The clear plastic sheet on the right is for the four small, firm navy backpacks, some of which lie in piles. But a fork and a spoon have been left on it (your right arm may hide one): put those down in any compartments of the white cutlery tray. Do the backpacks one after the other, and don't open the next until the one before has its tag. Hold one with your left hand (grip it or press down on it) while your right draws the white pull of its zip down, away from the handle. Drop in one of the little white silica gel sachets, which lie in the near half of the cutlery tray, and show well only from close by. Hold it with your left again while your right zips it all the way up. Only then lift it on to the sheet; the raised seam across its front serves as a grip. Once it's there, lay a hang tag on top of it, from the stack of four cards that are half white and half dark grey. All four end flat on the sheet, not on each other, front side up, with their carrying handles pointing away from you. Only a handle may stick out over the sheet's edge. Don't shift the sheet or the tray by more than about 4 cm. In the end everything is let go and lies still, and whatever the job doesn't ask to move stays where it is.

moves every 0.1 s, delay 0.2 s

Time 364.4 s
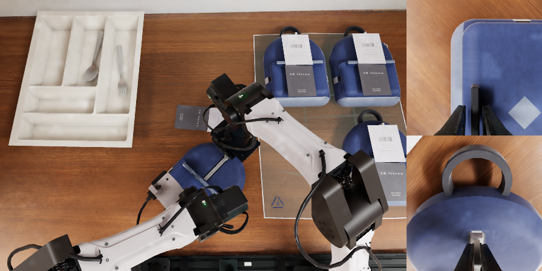C571 R514706307486598485572499431006 L481705276473591530570497571023

R504492505501501499519 L493467507
R504484507 L487461510504500498500
R503479509 L484462510505500498500
R500473512504496502500 L476472512505501499500
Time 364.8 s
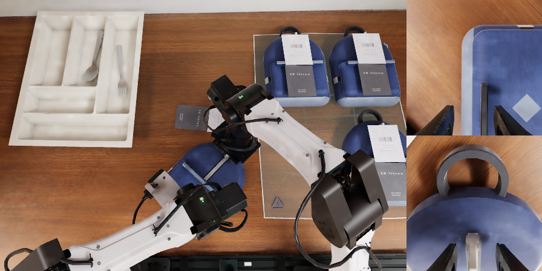C571 R515706306487598483572497430032 L478699275471592527570501572032

R498469512505493503500 L468482514504502500500
R497467511506490503500 L459486514503503502500
R497473511506491503500 L466492509502505504500
R496479509507489503500 L463496506501506506500
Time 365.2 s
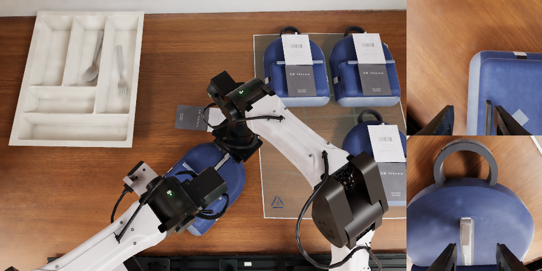C571 R515701305489598481574495433033 L471690279475592529567495574032

R495484506508486503500 L458497507500505506500
R494485503508483503500 L453496508500505506500
R494485503508485502500 L466497506500507506500
R494484502508485502500 L467498504499508506500
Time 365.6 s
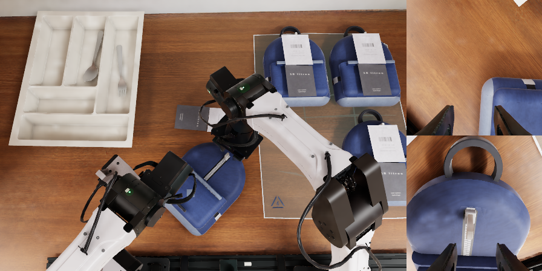C571 R514699306489598482580498439033 L458687281474592529565494575032

R494484502509484502500 L463498505498507505500
R493483501509482502500 L457497506498506505500
R495483501509485502500 L469499503498508504500
R494482500510482503500 L475500502497509504500
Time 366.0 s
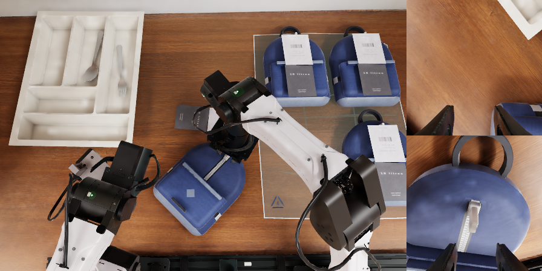C571 R512699304490598482587500451033 L446685284473591531565494576032

R493481498510478503500 L476500502498508503500
R491482496510473502500 L483500501498506503500
R490484495510471502500 L492501500498506503500
R490484495511471502505 L498501500499505502500
